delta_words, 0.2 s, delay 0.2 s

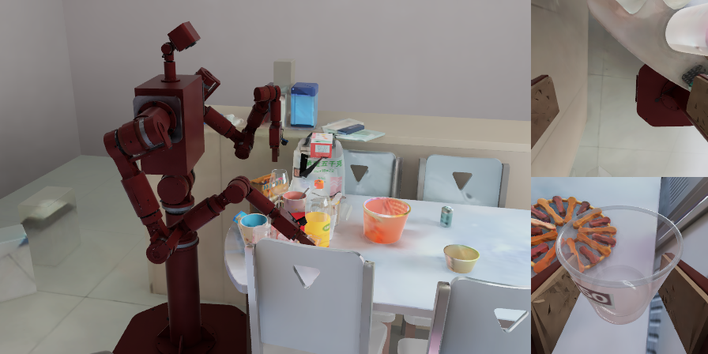R 139 768 1496, 76 62 -17, -3 -23 -97, 43. L 45 725 2252, 1 100 -2, -11 -2 -99, 74. Camera 897, 0 34 94, 100 0 0

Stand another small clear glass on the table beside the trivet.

R left 5 down 72 near 13 tipaway 11 cw 9 tipright 5 close 43 L tipaway 0
